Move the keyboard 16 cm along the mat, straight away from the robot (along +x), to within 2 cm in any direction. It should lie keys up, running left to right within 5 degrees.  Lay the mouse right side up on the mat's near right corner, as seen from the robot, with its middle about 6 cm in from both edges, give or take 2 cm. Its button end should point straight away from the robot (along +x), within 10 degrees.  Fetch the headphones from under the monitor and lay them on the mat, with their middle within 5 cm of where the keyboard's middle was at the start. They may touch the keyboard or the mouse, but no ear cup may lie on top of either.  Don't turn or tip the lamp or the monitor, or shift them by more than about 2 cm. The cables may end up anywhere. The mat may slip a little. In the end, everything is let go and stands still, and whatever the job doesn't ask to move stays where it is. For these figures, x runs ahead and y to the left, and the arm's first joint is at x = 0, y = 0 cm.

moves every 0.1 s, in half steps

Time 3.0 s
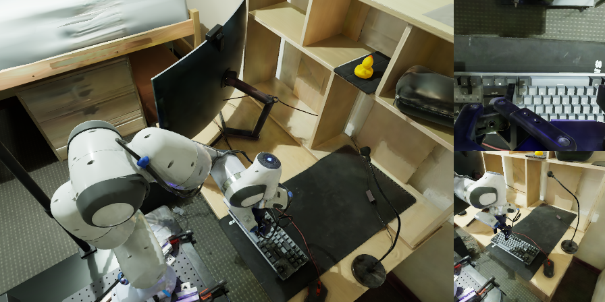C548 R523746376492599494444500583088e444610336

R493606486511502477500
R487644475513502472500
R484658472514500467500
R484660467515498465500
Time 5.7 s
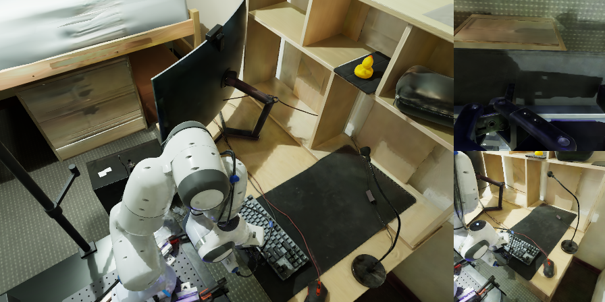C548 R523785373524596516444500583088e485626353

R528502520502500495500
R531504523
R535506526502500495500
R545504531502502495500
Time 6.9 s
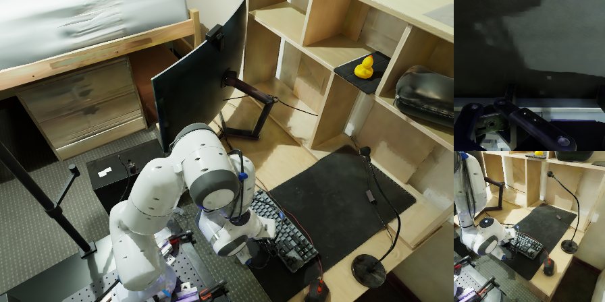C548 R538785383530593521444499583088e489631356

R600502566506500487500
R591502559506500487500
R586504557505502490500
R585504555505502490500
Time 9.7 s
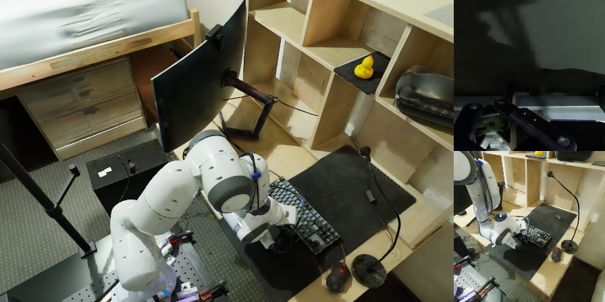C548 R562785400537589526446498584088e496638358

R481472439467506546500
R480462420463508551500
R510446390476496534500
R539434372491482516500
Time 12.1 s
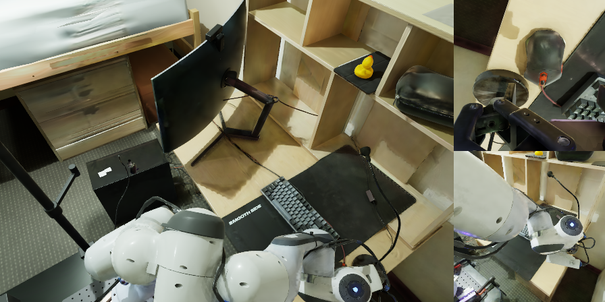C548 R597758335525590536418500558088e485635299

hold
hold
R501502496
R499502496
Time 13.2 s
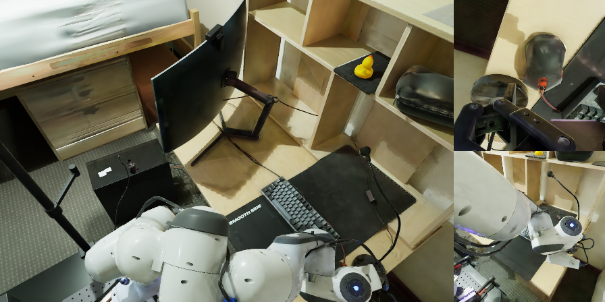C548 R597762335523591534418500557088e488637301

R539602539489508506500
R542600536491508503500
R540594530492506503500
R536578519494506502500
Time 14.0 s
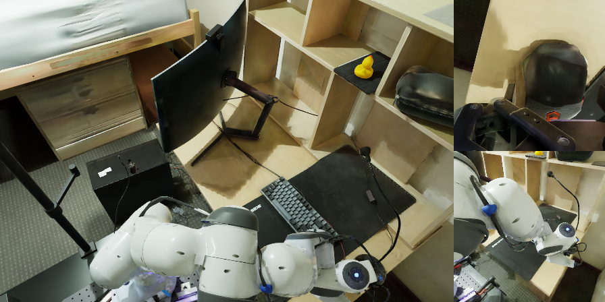C548 R603783343518594528419499558088e503649309

R511502496499506496500
R509500497499504496500
R508502497
R504502501
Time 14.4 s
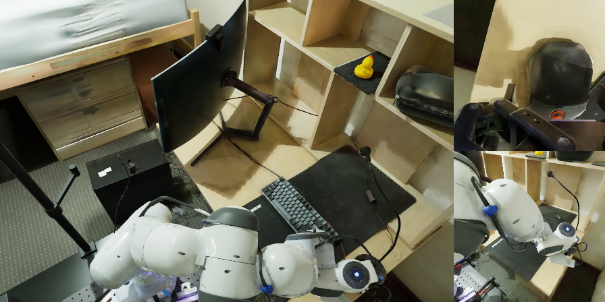C548 R604783343520594527419500559088e503650308

hold
hold
hold
hold
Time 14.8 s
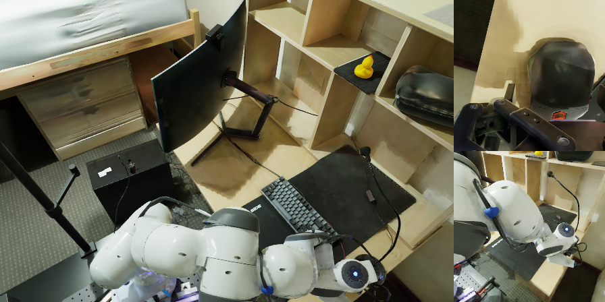C548 R604783343521594527420500560088e503650308

R499498498500500500460
R497498499500500500460
R498498501500500500460
R498496501500500500460
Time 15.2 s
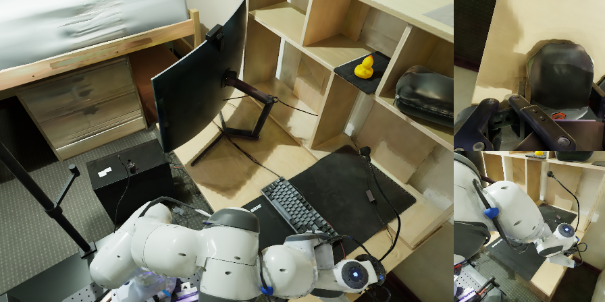C548 R604783342521594527420501560067e503650308

R499496503500500500460
R499496503500500500460
R499496503500500500460
R499496503500500500460
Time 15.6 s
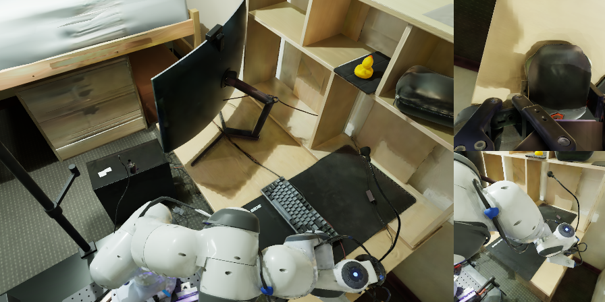C548 R604783342521594527420501560062e503650308

hold
hold
hold
hold
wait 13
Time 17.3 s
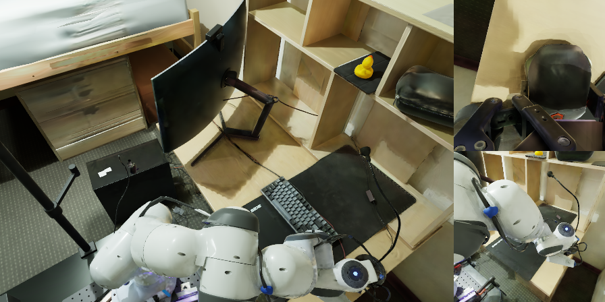C548 R604783343521594527420501560062e503649308

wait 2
R497472497
R492444494
R481400494501506497490
R468366494501510497490
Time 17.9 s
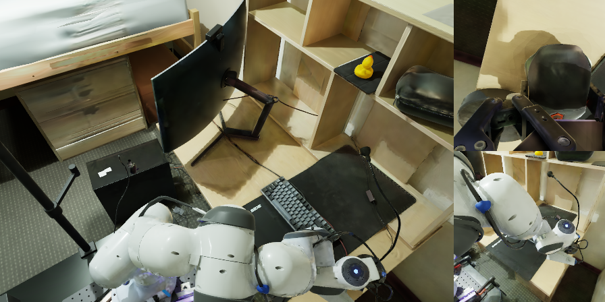C548 R605775343523593527421502561062e499645308

R440348493501516497490
R415344494499520498490
R372378497493524505490
R339414495487528511490
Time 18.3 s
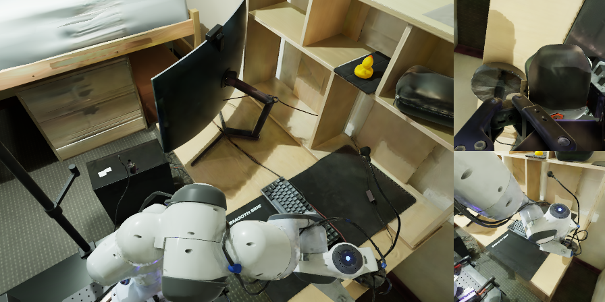C548 R595755344527593526427502568062e485629312

R317456493483530512490
R312480490483530512490
R322516478487528507490
R336544469492524503490
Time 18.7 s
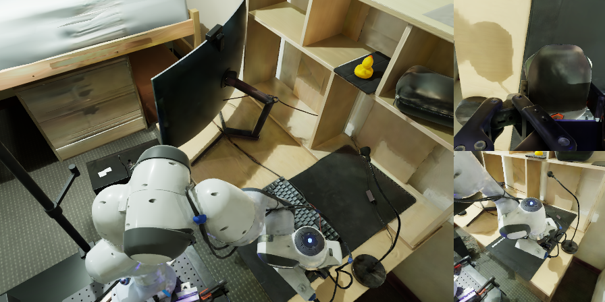C548 R572753345523595519436501576062e470617323

R370576455499516496490
R402598450504508492490
R440596457507504491490
R470594475512502492490
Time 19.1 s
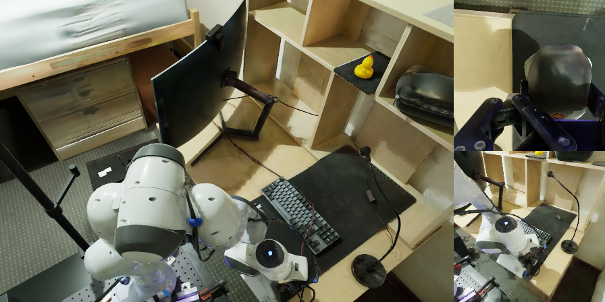C548 R549767337525596514443503582062e469617322

R497584491513500493490
R510576499511498494490
R521568505509496495490
R525564510506494494490
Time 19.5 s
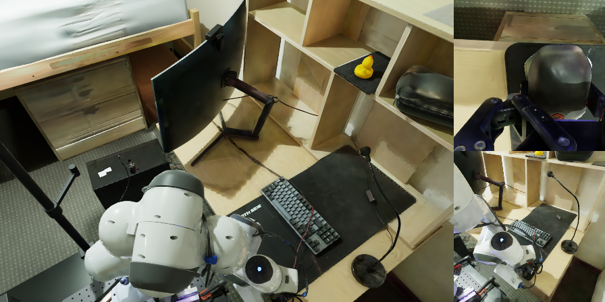C548 R545777335526595517444501583062e476623312

R531546508504494494490
R532530508502494495490
R534518505502496495490
R533510503501496496490
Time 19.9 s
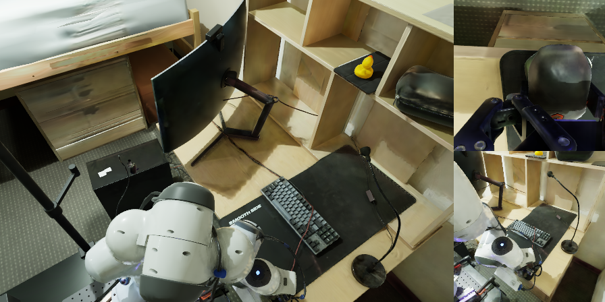C548 R545781335527595518444500583062e480627308

R531508504501494496490
R531508504501494496490
R527508503
R518508504
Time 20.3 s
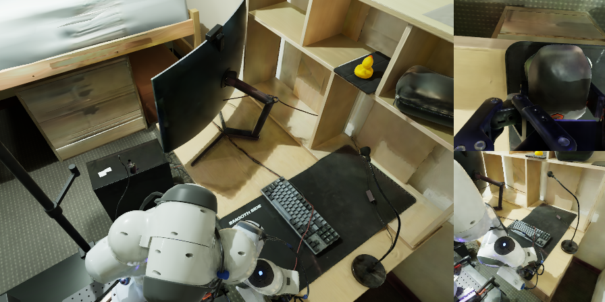C548 R548781335528594519442501582062e481628308

R510506503
R503504501
hold
hold
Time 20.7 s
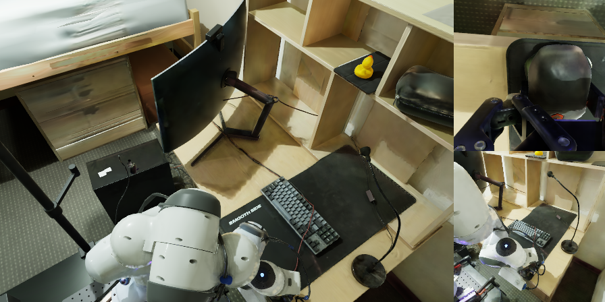C548 R549782336528594520442501581062e483630306

R497496499
R497496499
R497496499
R497496499
R497496499
R497496499
R497496499
R497496499
R497496499
R497496499
R496496499
R496496499
R496498501
R496498501
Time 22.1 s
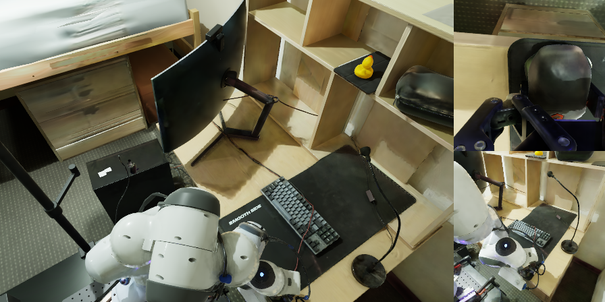C548 R549782335528594519442501581062e482629307

hold
hold
hold
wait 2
R501500502501502502526
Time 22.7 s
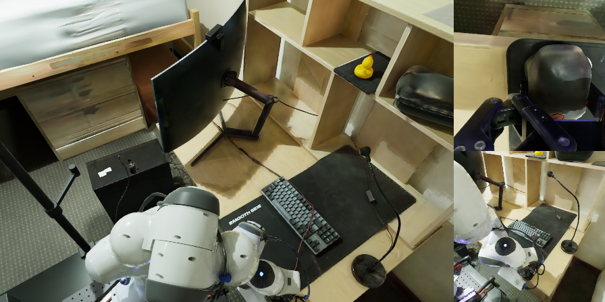C548 R549782335528594519442501581062e482629307

R500500500501502502526
R500500500501500502526
R500500500501500502519
R499502503501500502511
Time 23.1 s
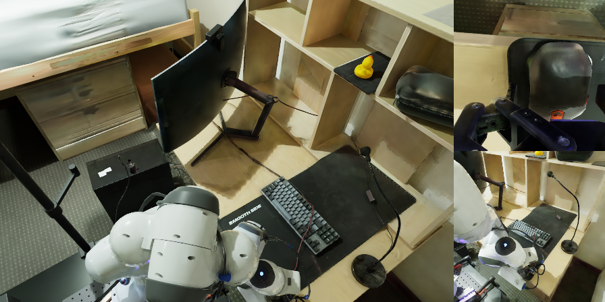C548 R549781335528594519442501582087e482629307

hold
hold
hold
hold
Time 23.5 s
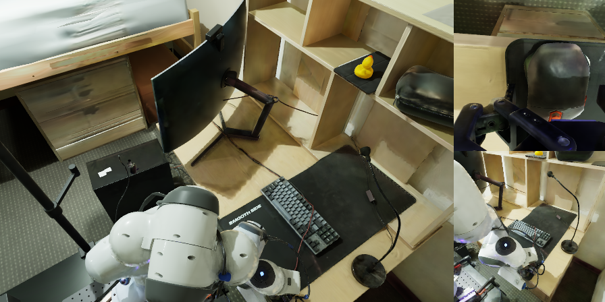C548 R549782336528594519442500582088e482628307

hold
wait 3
R496470499500498500500
R490438501499496503500
R489404534498484507500
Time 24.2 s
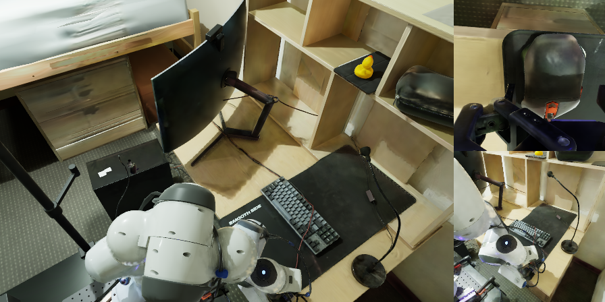C548 R549780337527594520442499581088e481627308

R482380562493474511500
R479388597491462516500
R478404618486454520500
R483426633486450520500
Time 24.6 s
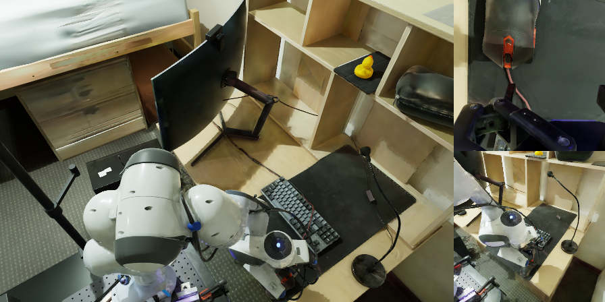C548 R548762355514596525427493567088e466616322

R499434640489450517500
R510434647496450514500
R514434654500450513500
R513428657506450511500
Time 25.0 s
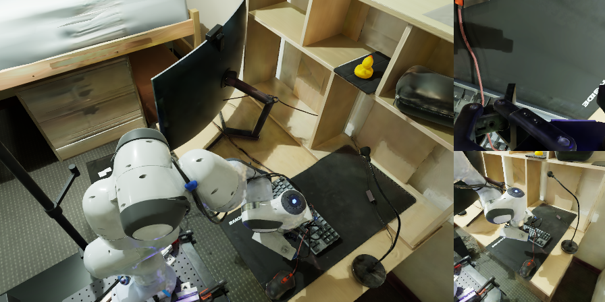C548 R545754378498598522412488547088e464614333

R510424660508450510500
R503414658512452509500
R497406658516452509500
R488394651515456507500
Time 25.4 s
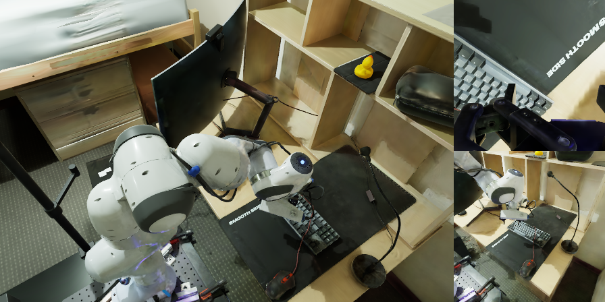C548 R542742401488597521405483524088e465614336

R483384644517456507500
R475374634516458503500
R470366625517458500500e479494518
R463358617519462500500e464490523
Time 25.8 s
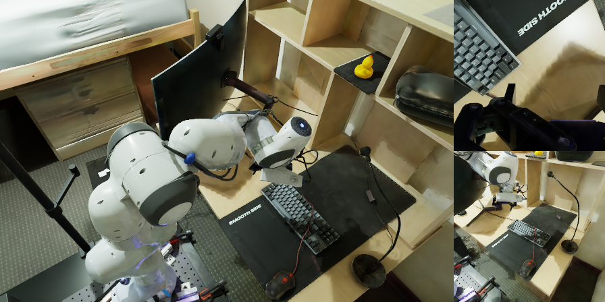C548 R535725422480596521402479504088e464613338

R461354605516464497500
R461352592514466493500
R459350589513468489500
R457344583513472489500
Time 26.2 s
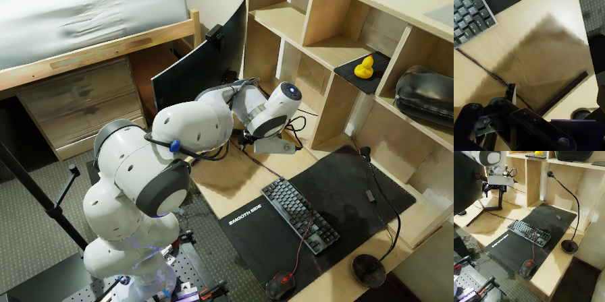C548 R524707437478595520403480487088e459612340

R454336580513474489500
R451328577515478488500
R452324574516480486500e515504459
R449324571516482484500e513504466
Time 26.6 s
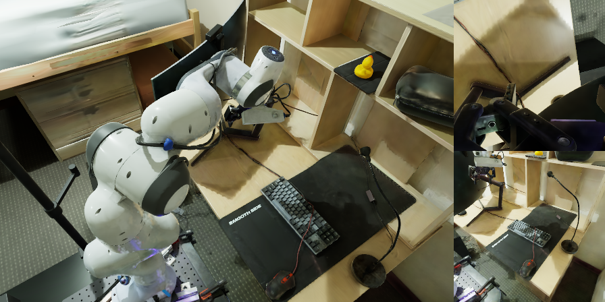C548 R512688450480596518404485475088e458612339

R444324571516482484500
R438324571517484481500
R437326573516484479500
R435330574515486476500
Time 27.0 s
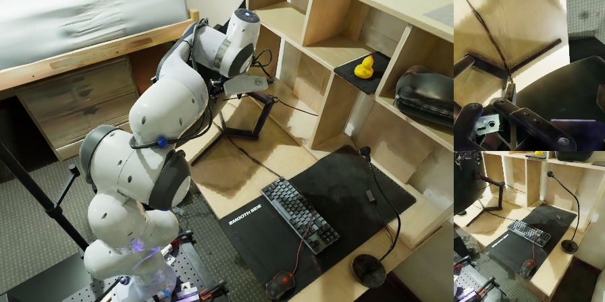C548 R498668462485597520406493465088e457612340

R435332574514488474500
R436338576513490470500
R435342580513492466500
R429348587514492461500
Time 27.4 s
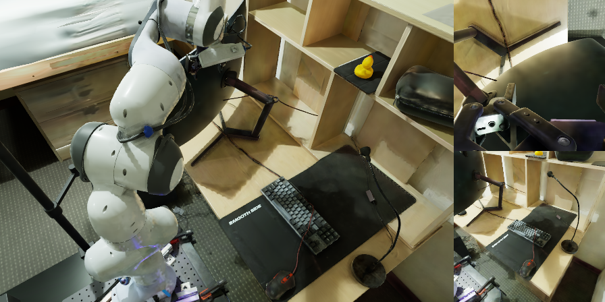C548 R482650473495597522409505459088e452611346

R426354592513494459500
R418370599513492453500
R416382604514492449500
R414418611515490442500
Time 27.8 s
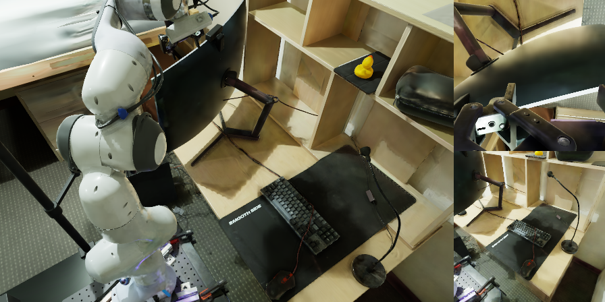C548 R463638486513596525415524454088e440612357

R412448616514490438500
R429490610513488440500e407526561
R444518607514486444500e415526549
R476522587513488453500
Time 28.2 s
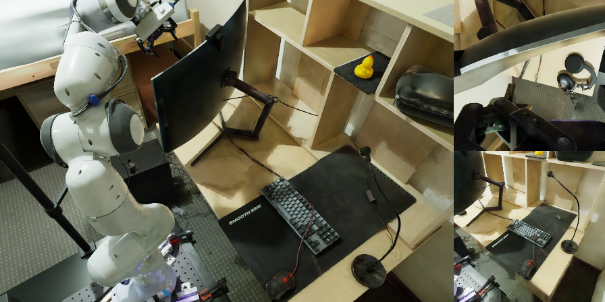C548 R448642499535590526426544449088e428616366

R496520567513488464500
R518498545512492481500
R531474527512494492500
R536456517513494500500
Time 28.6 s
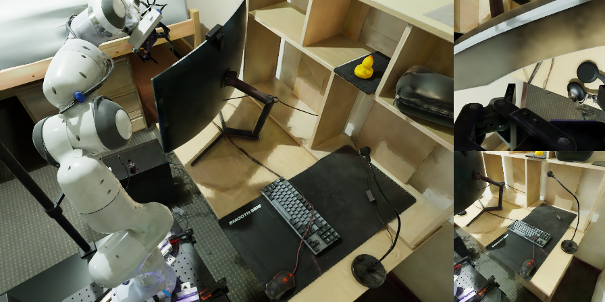C548 R443651505549583527436555447088e420619370

R533450514513494502500
R528450513513494502500
R524452513513492502500
R517460507510494503500
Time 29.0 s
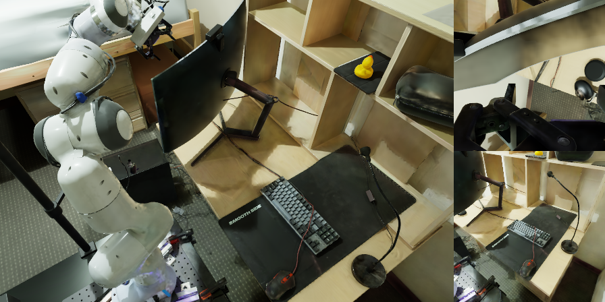C548 R446647507549581531437558449088e421618369

R511472502506494504500
R506486500501496504500
hold
R499506503
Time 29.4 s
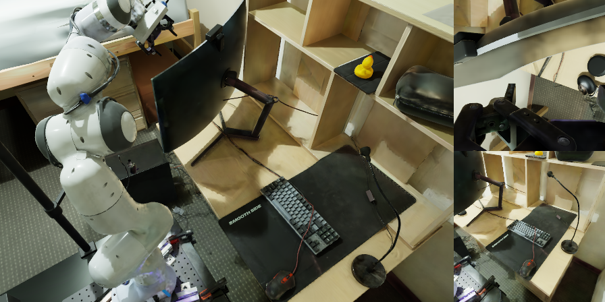C548 R447643507547582533436558449088e423617368

R497510503
R497510503
R499506504
R501502504
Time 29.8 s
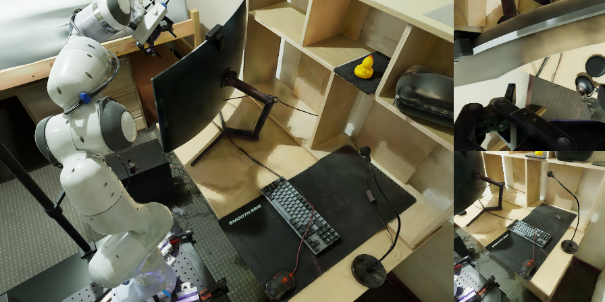C548 R447645507547582533437557448088e423617368

R501500504
R501500504
hold
hold
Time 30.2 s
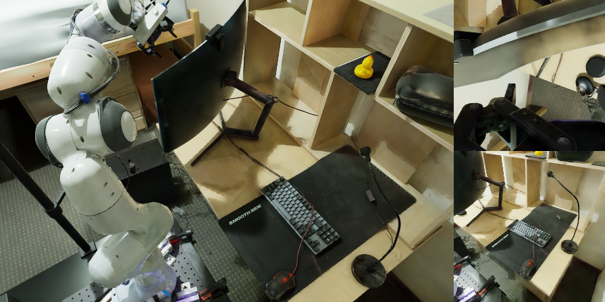C548 R447645507547582533437557448088e423617368

hold
R499496503
R499496503
R498496501
hold
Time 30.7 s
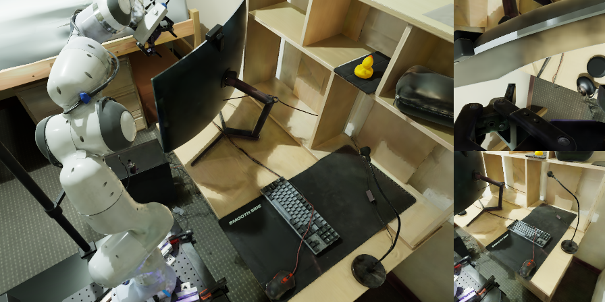C548 R447645507547582533437558448088e423617368

hold
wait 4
R486524509498492494500
R471548519495484487500
R453588536490472478492
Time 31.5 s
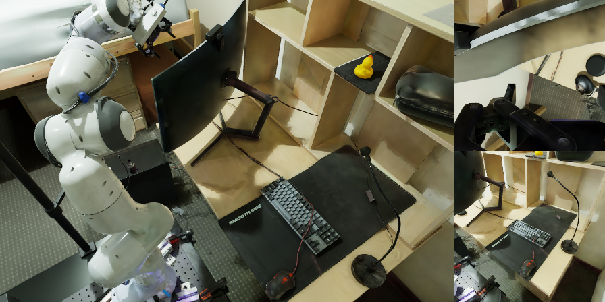C548 R444647509547581534440558445087e421618369

R445622547487464470492
R452646555485458465488
R461658556482454462495
R476662557480452462490
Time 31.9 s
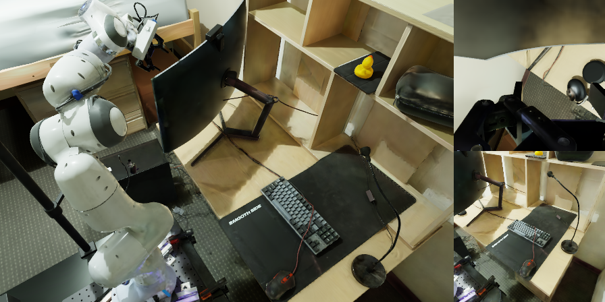C548 R436669517552576537461561431074e415622373

R487662558479452465495e449544541
R497660556478452468489e453550546
R500658555476452468494
R495660553475452471493
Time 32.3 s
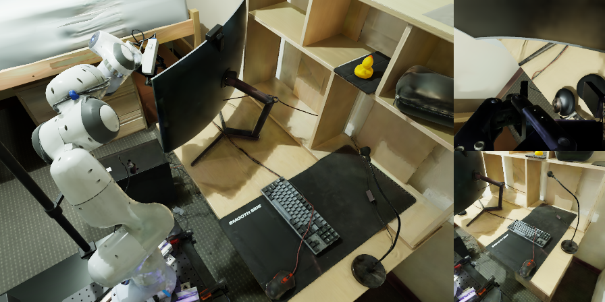C548 R436691525556572541485557419063e408629380

R491662552474452473500
R481662547469450473500
R473660544469450473500
R456652539468448471500
